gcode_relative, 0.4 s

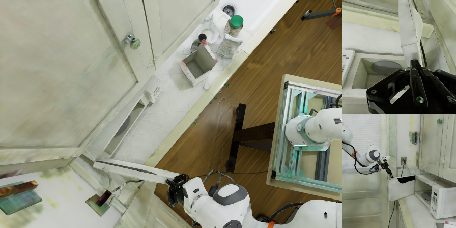R 582 348 278, 53 -14 -84, 26 96 0, 0. Camera 612 209 1201, 3 -14 -99, -98 -21 1

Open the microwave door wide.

G91 G1 X1.1 Y14.3 Z17.5 A0.3 B0.2 C0.6 S40.0
